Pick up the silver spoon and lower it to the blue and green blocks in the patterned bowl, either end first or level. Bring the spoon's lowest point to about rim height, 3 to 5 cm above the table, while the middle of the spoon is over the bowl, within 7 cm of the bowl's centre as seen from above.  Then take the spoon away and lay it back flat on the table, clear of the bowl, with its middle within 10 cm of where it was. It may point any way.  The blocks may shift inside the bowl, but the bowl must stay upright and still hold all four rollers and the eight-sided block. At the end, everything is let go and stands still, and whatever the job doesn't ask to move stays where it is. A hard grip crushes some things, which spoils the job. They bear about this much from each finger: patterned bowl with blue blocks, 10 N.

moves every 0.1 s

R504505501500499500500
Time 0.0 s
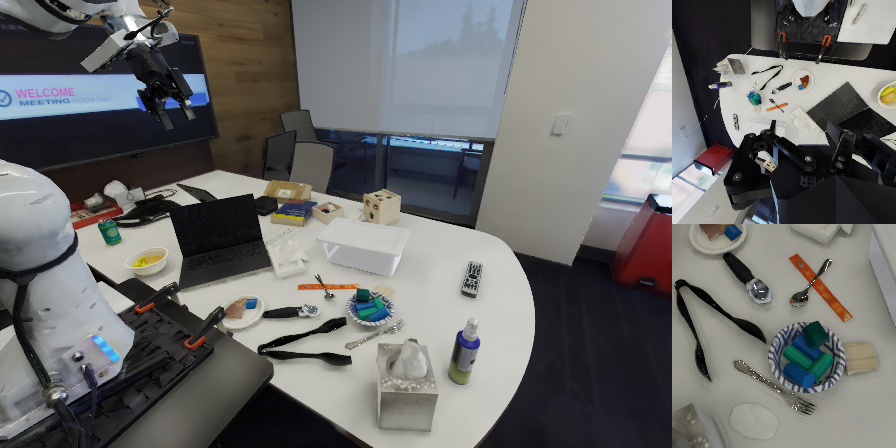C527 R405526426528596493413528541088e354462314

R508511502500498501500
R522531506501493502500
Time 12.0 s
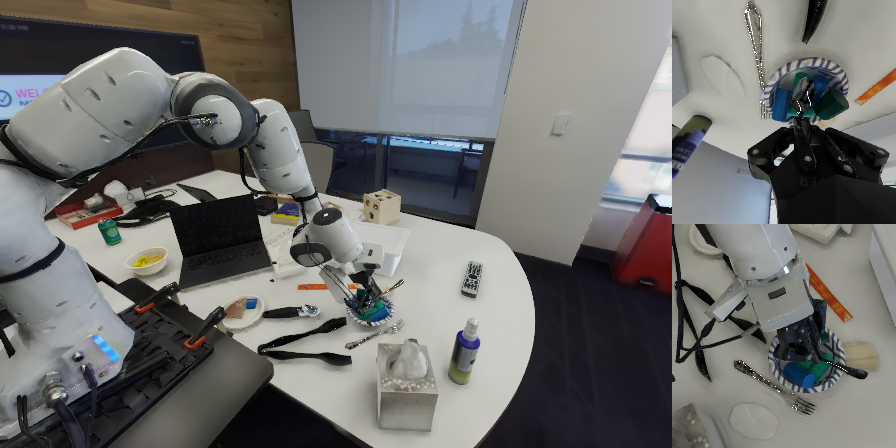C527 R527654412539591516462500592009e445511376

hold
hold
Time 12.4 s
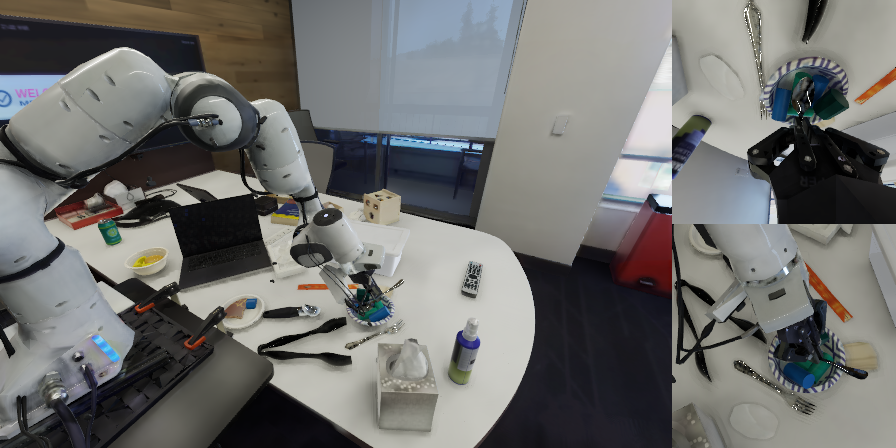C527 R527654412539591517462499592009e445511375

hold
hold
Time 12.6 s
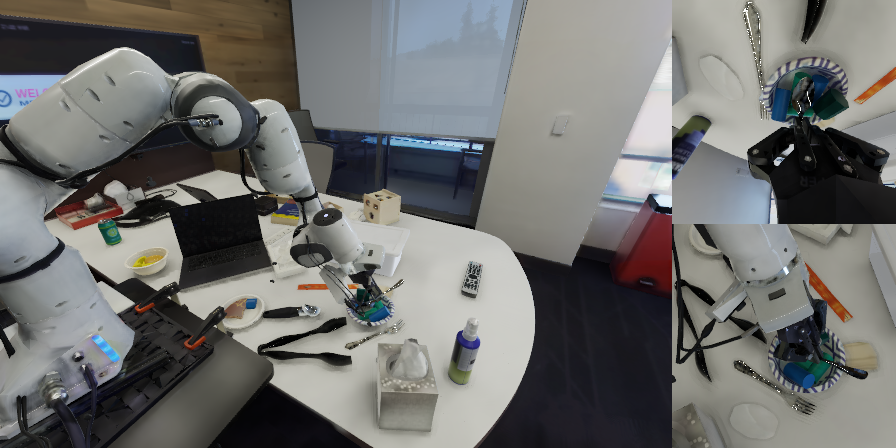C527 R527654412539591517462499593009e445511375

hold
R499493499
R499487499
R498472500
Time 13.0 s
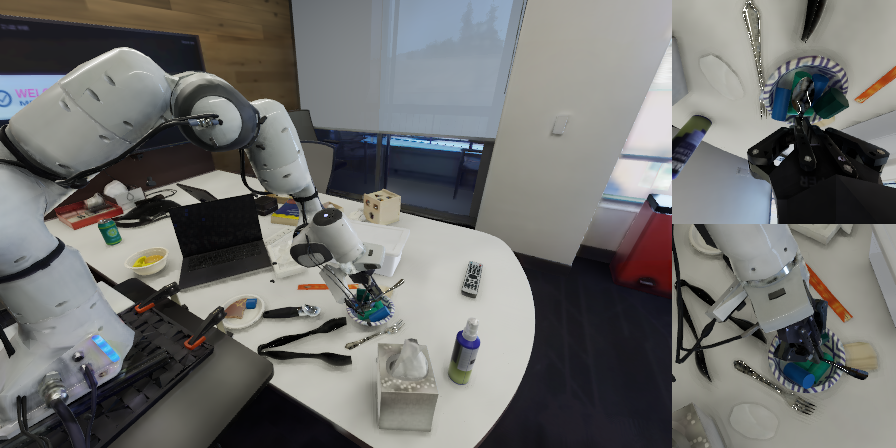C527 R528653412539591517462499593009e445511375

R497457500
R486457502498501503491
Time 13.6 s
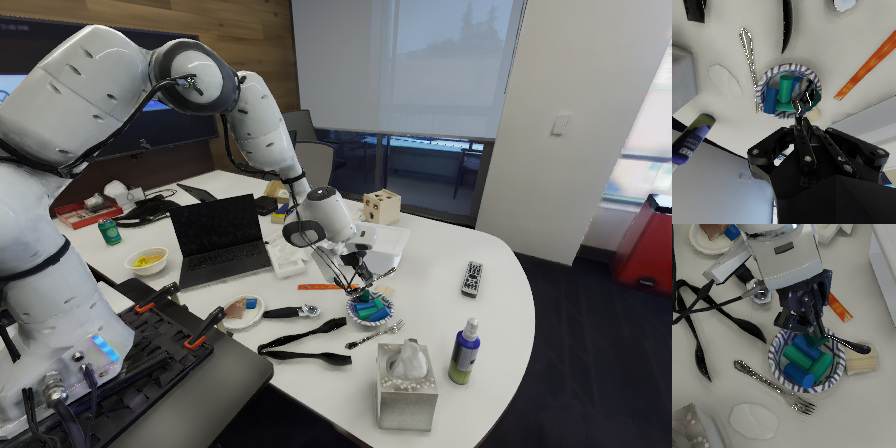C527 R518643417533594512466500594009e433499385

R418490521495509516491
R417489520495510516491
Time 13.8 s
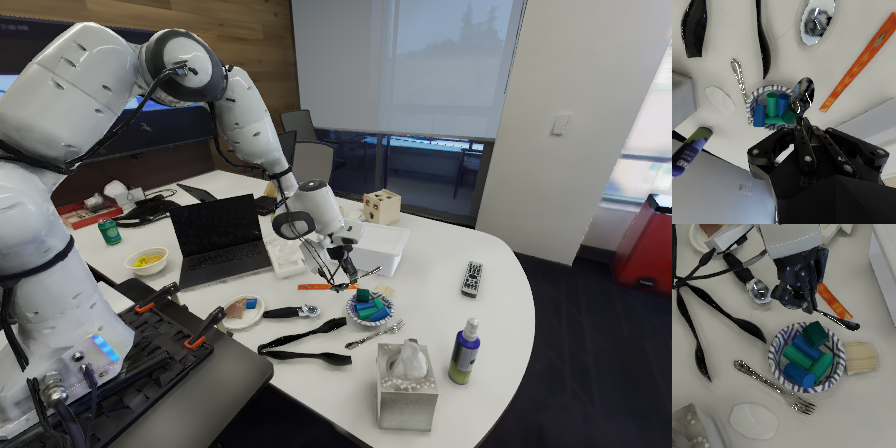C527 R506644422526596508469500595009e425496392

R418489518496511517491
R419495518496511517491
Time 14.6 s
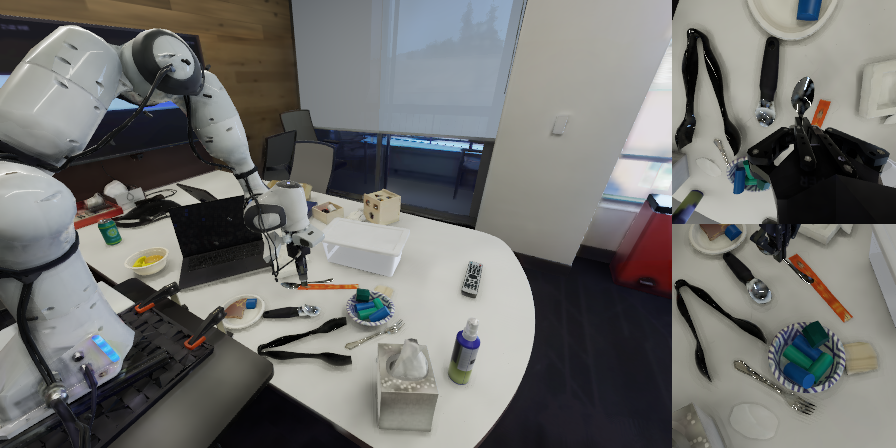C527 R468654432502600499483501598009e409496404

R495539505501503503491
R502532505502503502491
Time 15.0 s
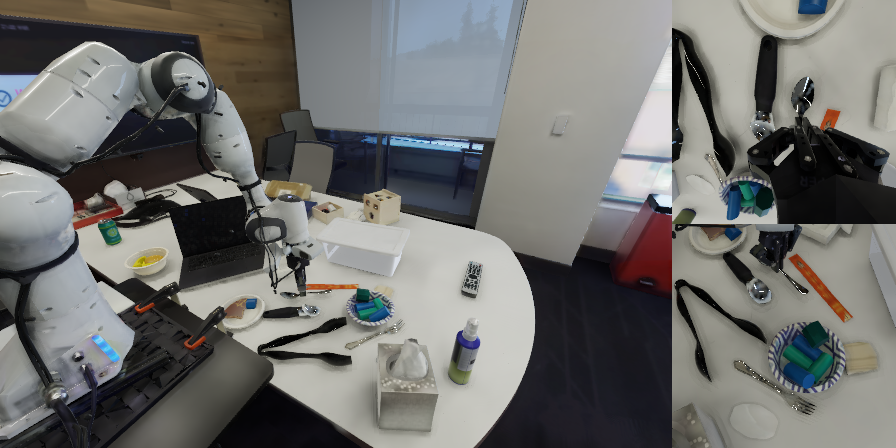C527 R466665431500600498484502599009e413504407

R503514507
R502509507
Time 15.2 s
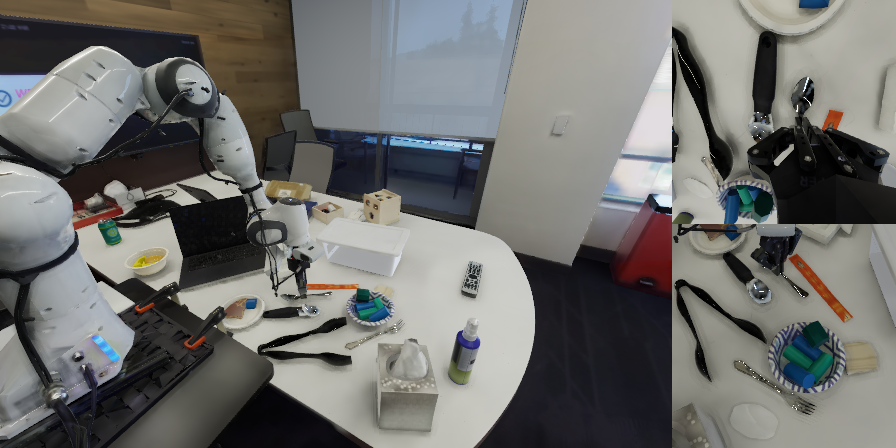C527 R467667432500600498484502599009e413506407

R502507507503501501491
R502505506503501501491
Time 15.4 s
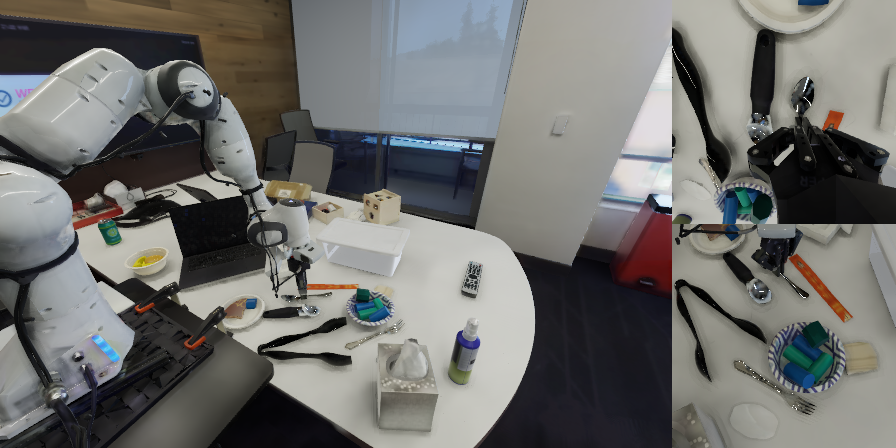C527 R467668432500600498485502599009e414507407

R502503505
R502502504
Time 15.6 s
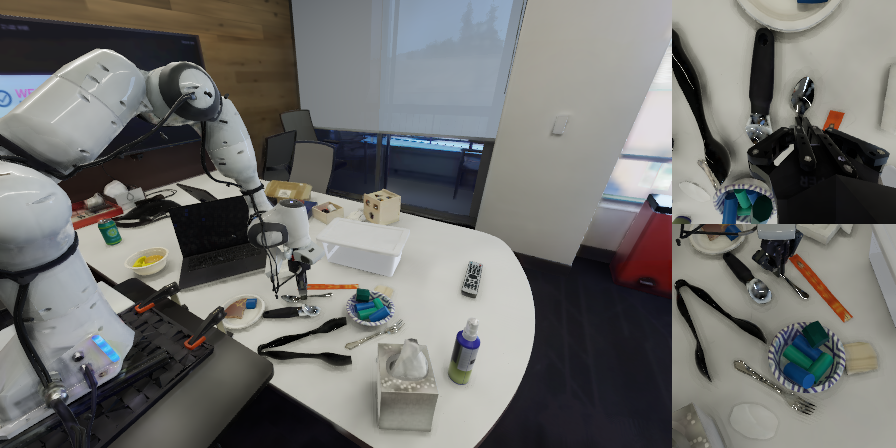C527 R467668432500600498485502599009e414507407

R501501504
R501501505
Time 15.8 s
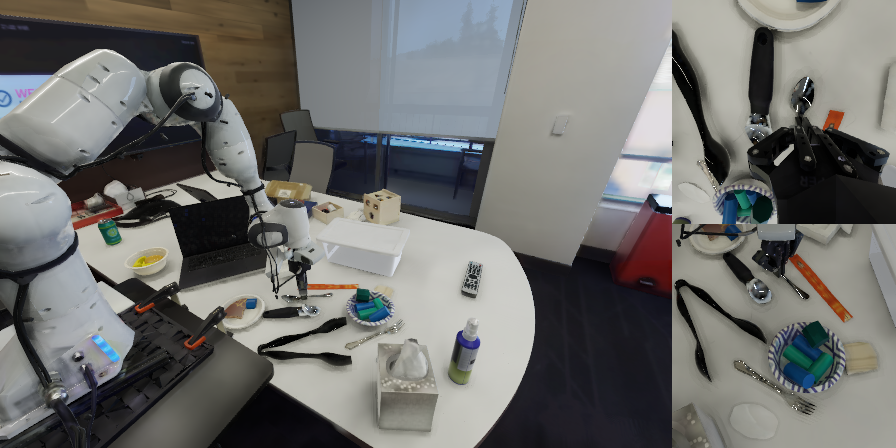C527 R467668432500600499485501599009e415508407

R501500504
R501500502
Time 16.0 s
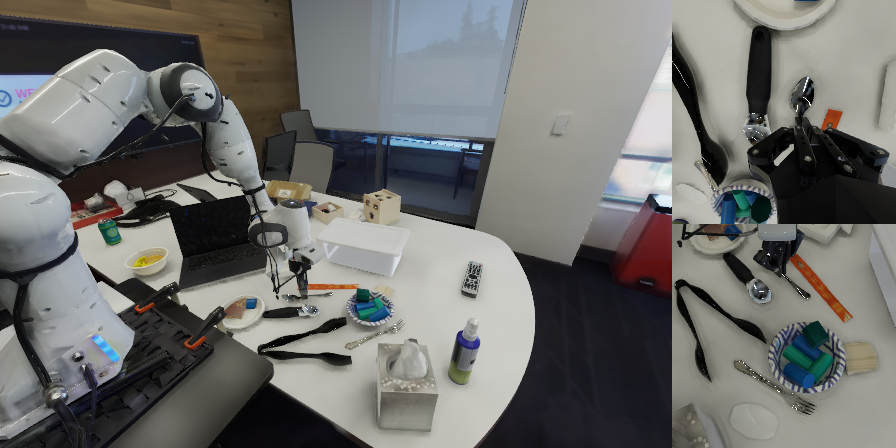C527 R467668433500600500485500599009e415508407

hold
hold
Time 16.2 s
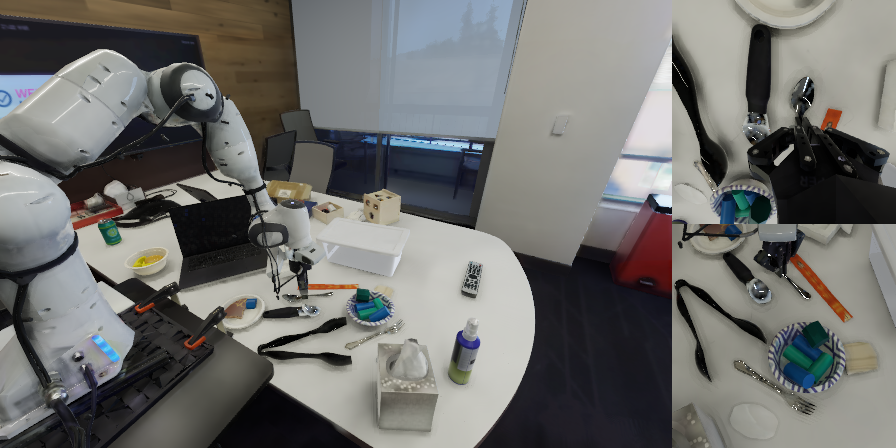C527 R467668433500600501485499599009e415508407

hold
hold
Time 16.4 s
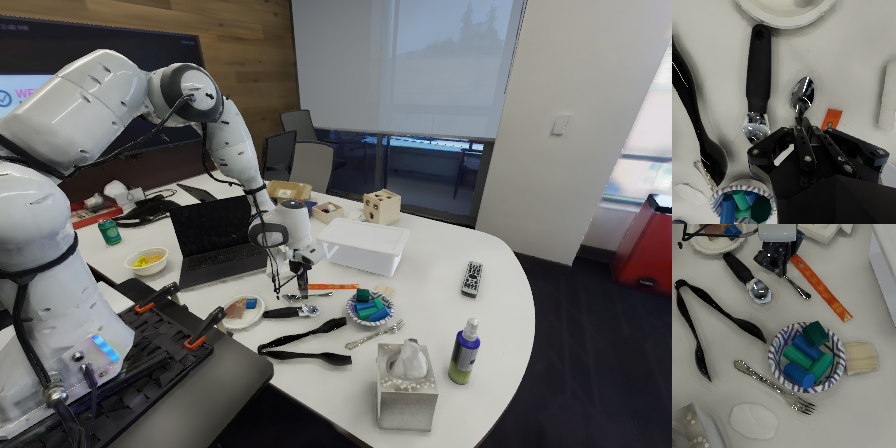C527 R467668433500600501485499599009e415508407

hold
R499500500500500500516
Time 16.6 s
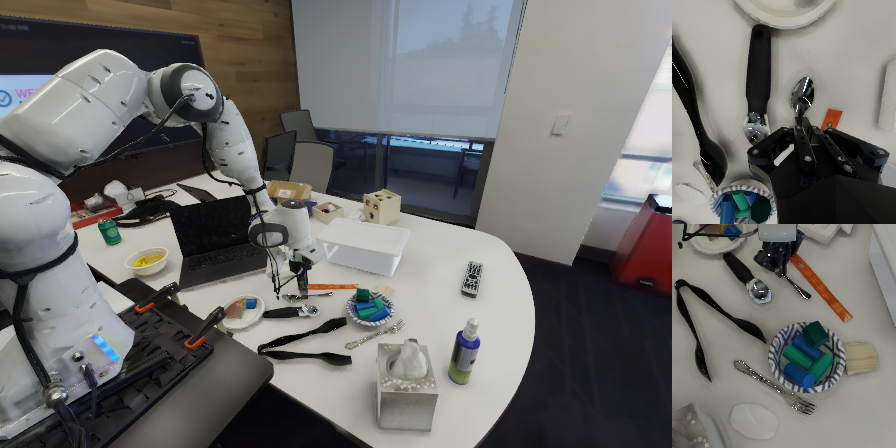C527 R467669433500600501485499599009e415508407

R499500500500500500516
R499499500500500500515
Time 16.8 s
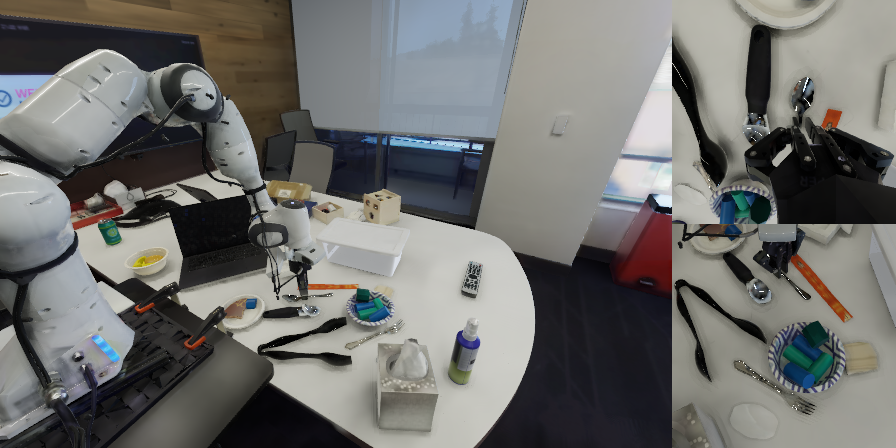C527 R467669433499600501485499599018e415508407

R499498500499500500506
R500493500
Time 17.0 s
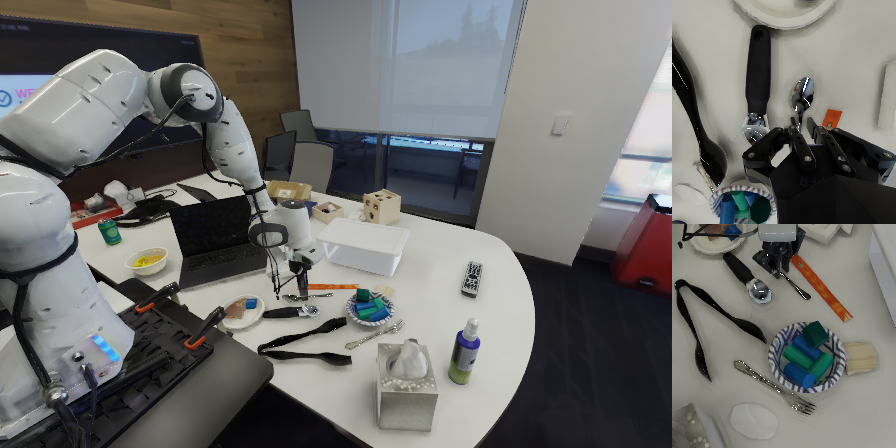C527 R467669433499600501485499599025e415508407

R500487500
R499465500
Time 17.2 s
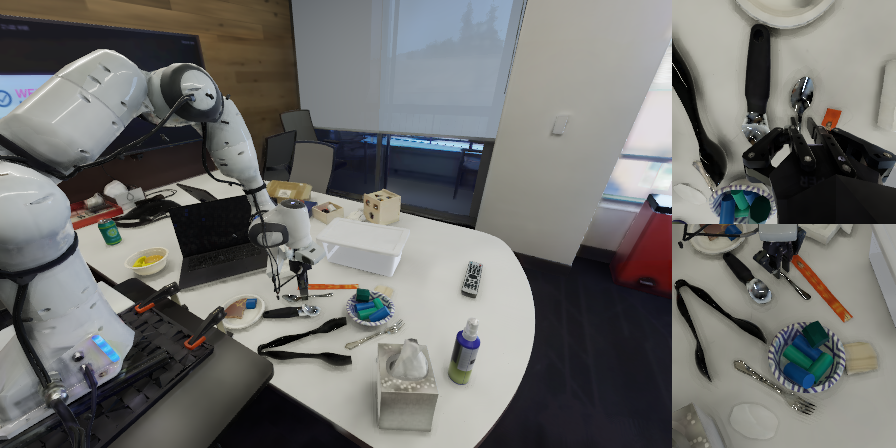C527 R467668433500600501485499599025e415508407

R499444499
R496426498499500501540
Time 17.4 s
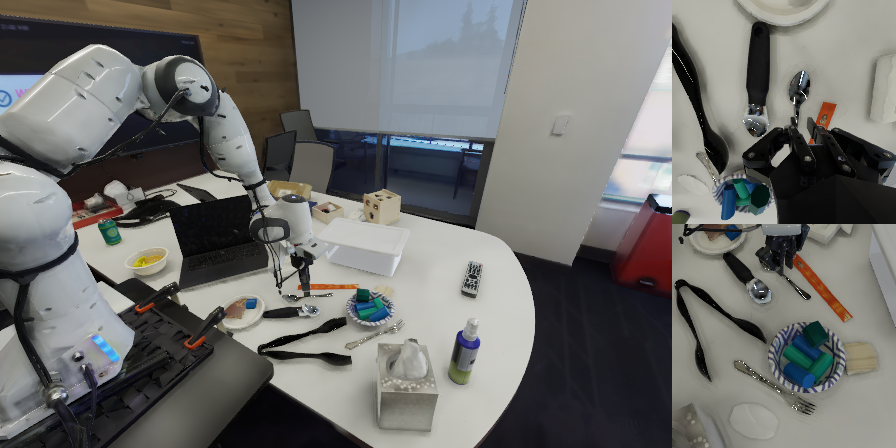C527 R469664434501600501485499599025e414505407

R491416495499501501540
R487429492498501502540
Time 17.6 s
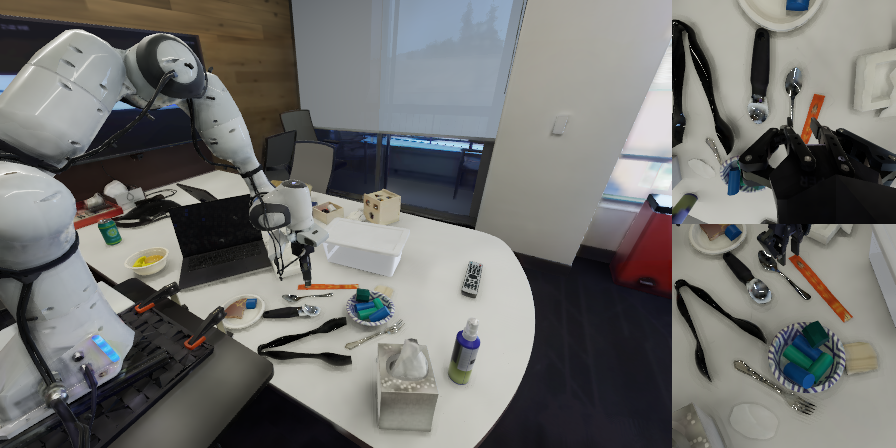C527 R471651436501600502484498599042e409496404

R485447489498501502540
R485469488497501502540
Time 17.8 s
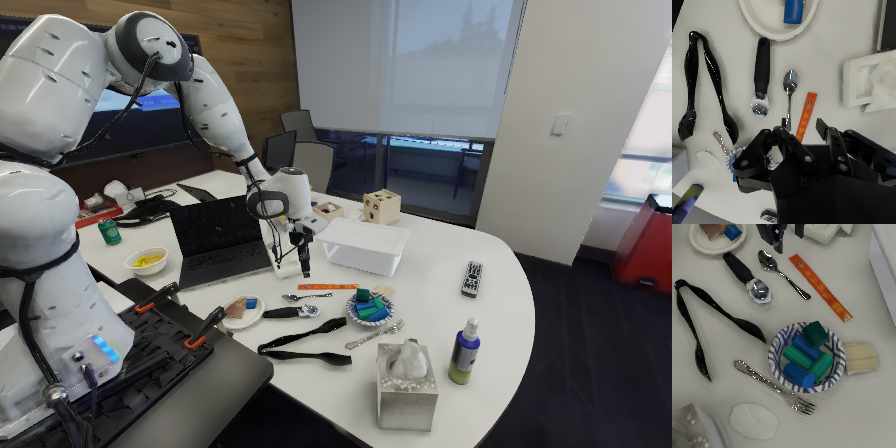C527 R470644436500600503484497599060e406490401

R487484487497501501532
R489492488497501501522
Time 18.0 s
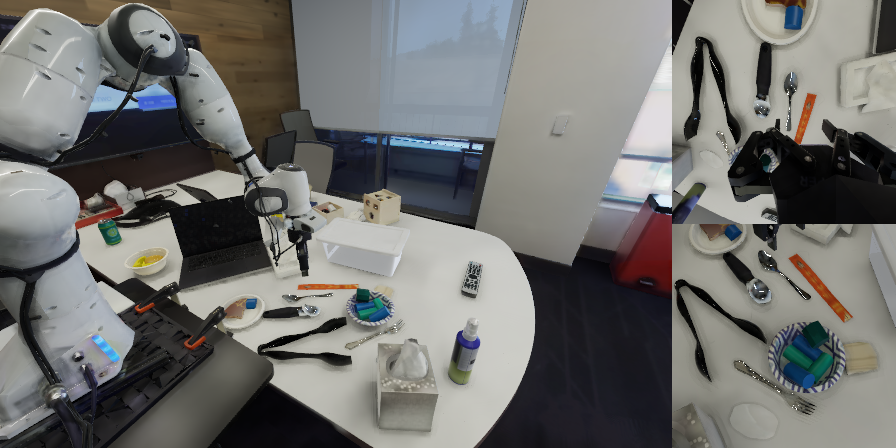C527 R469642435500600503485497599079e406488400

R491495490497501501513
R493494492497501501500
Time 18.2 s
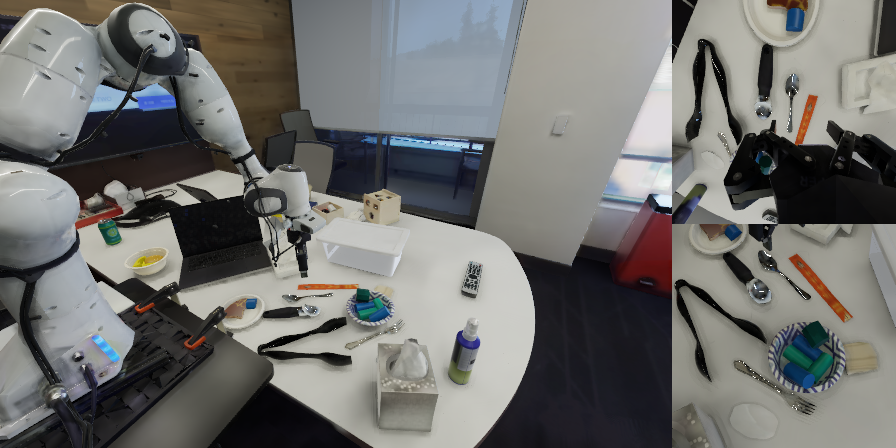C527 R469642435500600502485498599088e406488400

R494493494
R494493495
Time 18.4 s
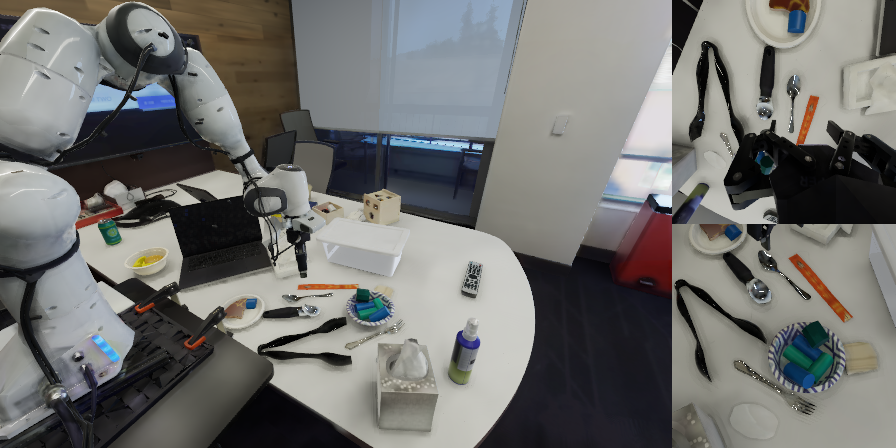C527 R468642434500600501485499599087e405487400

R495494497
R497496498
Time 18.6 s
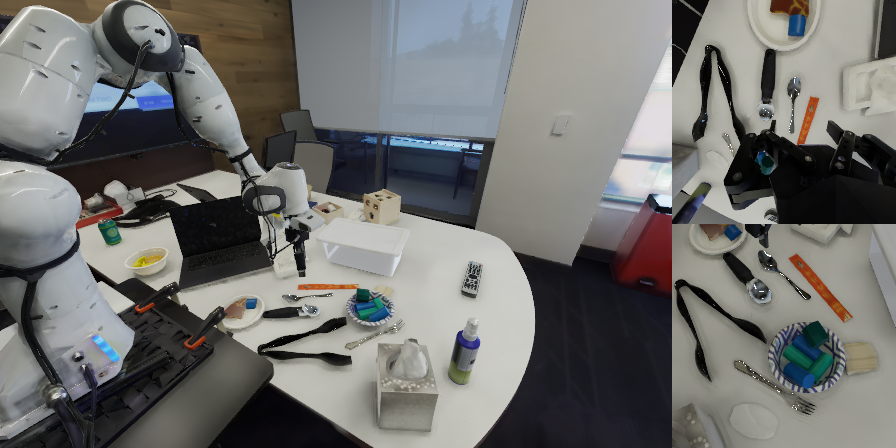C527 R467641433499600500485500599087e404486400

R499498499
hold
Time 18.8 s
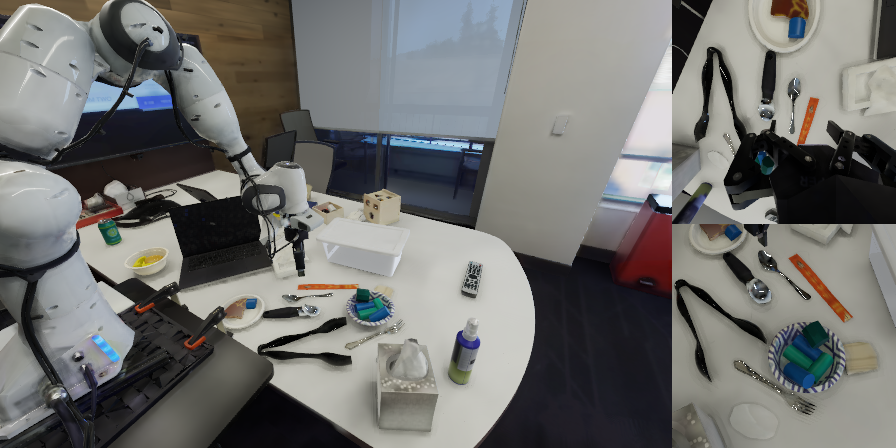C527 R467640433499600500485500599087e404486399

hold
hold
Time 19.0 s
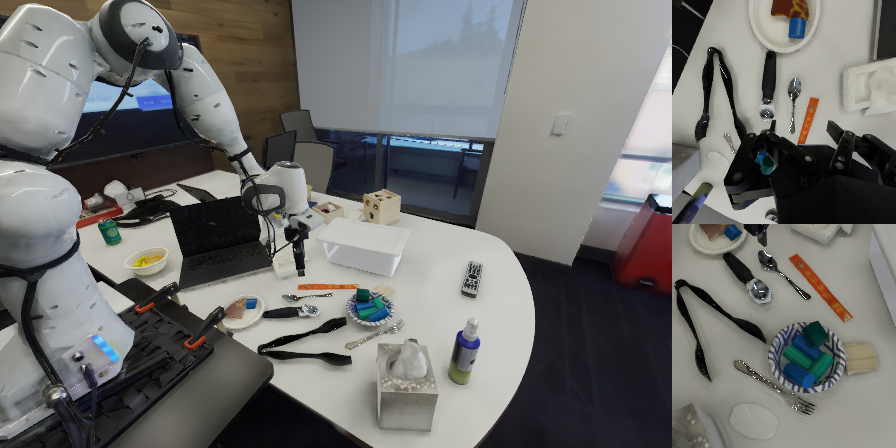C527 R467640433499600500486500599087e404486399

hold
hold
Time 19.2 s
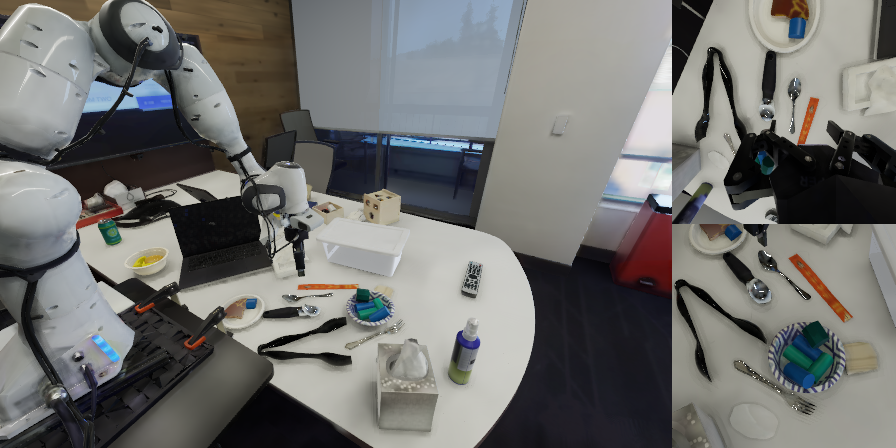C527 R467640433499600500486500599087e404486399

hold
hold
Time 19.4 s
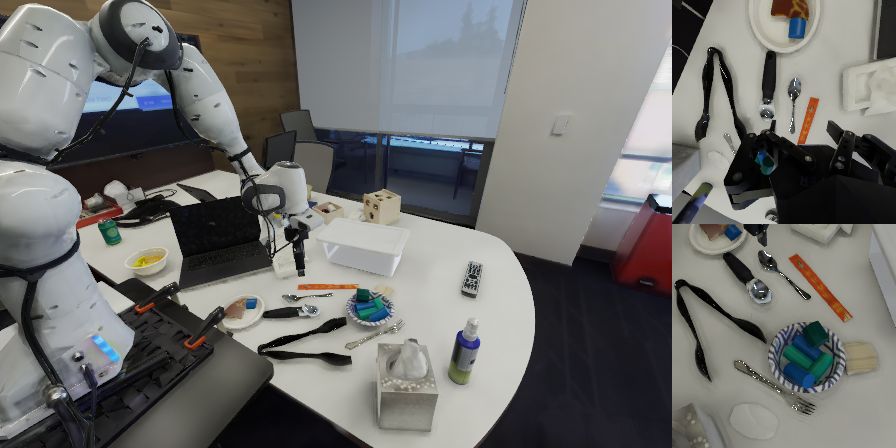C527 R467640433499600500486500599087e404486399

hold
hold
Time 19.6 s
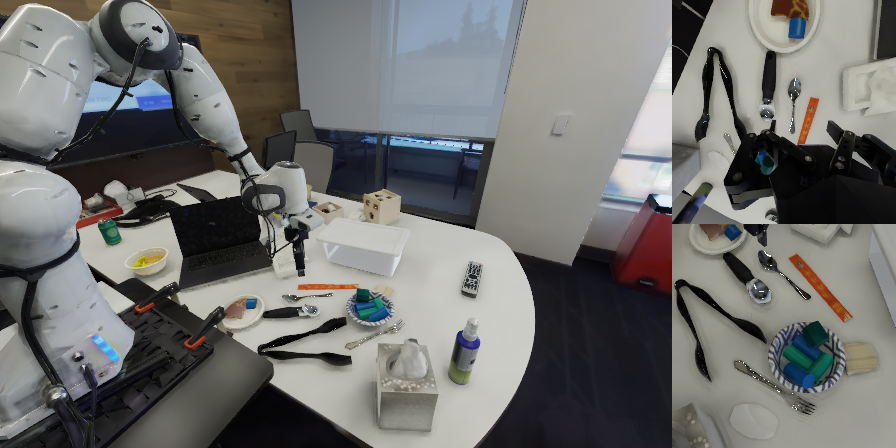C527 R467640433499600500486500599087e404486399

hold
hold
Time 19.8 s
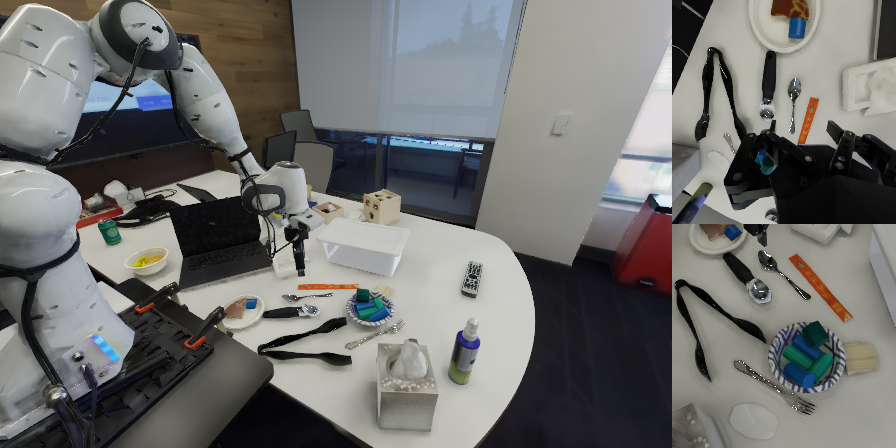C527 R467640433499600500486500599087e404486399

hold
hold
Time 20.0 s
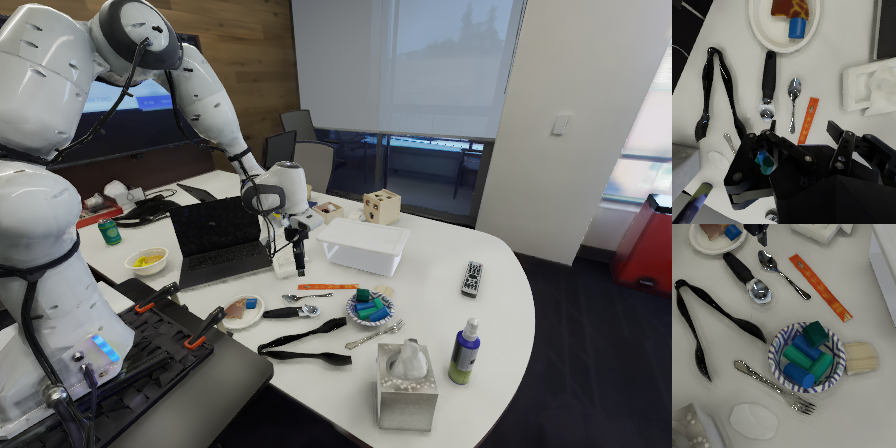C527 R467640433499600500486500599087e404486399

done
